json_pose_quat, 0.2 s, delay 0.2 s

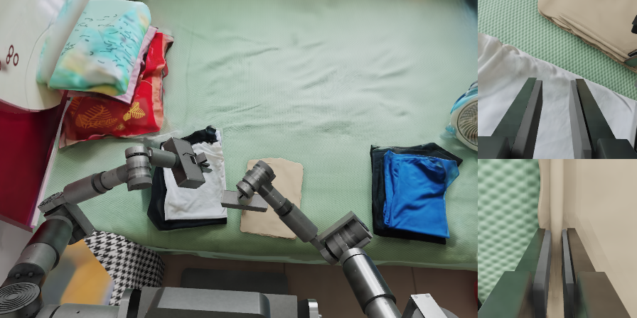R 412 -32 9, 14 0 -99, -7 -100 -1, 5. L 490 97 170, 25 -52 -82, -90 -44 0, 14. Camera 42 -40 1194, 43 3 -90, 6 -100 -1
{"right": {"position": [0.412, -0.032, 0.009], "rotation": [0.005, -0.997, 0.034, -0.070], "gripper": 0.005}, "left": {"position": [0.490, 0.097, 0.170], "rotation": [0.160, 0.809, -0.505, 0.256], "gripper": 0.014}}

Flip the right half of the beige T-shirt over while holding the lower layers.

{"right": {"position": [0.411, -0.036, 0.030], "rotation": [0.058, -0.995, 0.037, -0.072], "gripper": 0.001}, "left": {"position": [0.489, 0.092, 0.162], "rotation": [0.160, 0.809, -0.504, 0.256], "gripper": 0.008}}
